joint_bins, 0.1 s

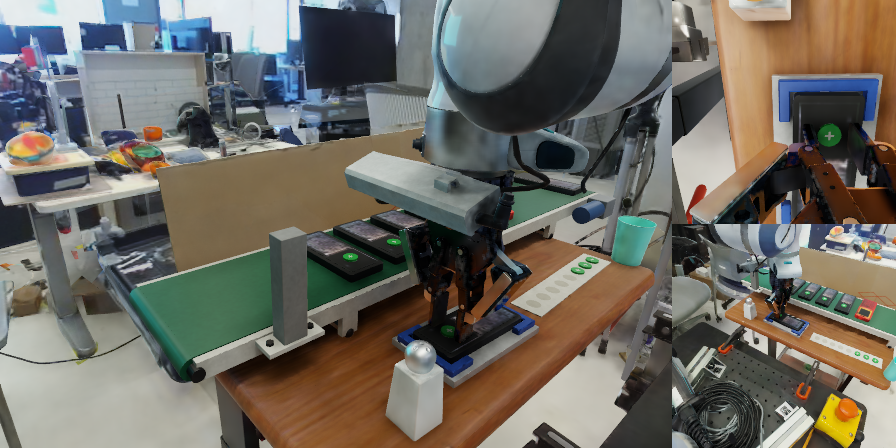R joints 26 25 -13 -136 14 159 89, 492 95 35, 0 0 -100, 100 2 0, 29. Camera 251 422 295, 75 -55 -37, -59 -81 2

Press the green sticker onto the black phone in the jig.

128 127 128 128 127 127 129 83
